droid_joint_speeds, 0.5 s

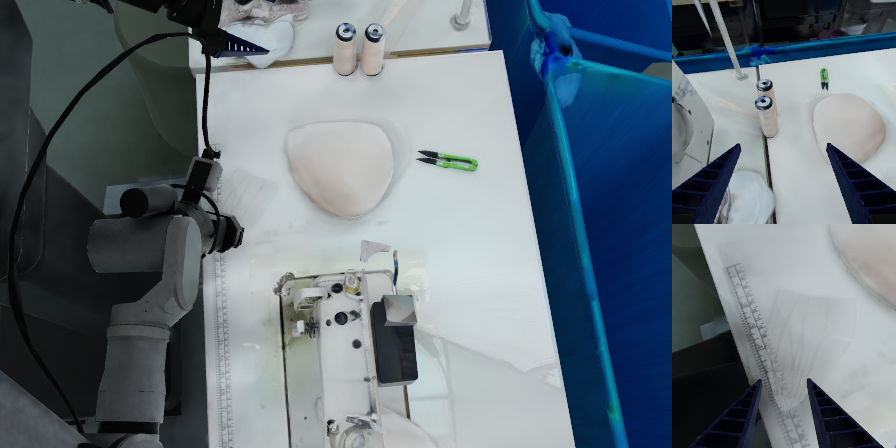R joints -34 -37 73 -119 -24 65 -74, 212 6 19, 18 42 -89, 94 -34 3, 47. L joints 36 44 -7 -141 -2 28 54, 319 263 175, 87 -16 -47, -18 -98 0, 88. Camera 370 -319 1057, 3 28 -96, 100 -9 0

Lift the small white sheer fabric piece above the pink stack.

[0.01, 0.01, 0.01, 0.07, 0.00, -0.06, -0.02, 0.97, 0.00, 0.00, 0.00, 0.00, 0.00, 0.00, 0.00, 0.15]
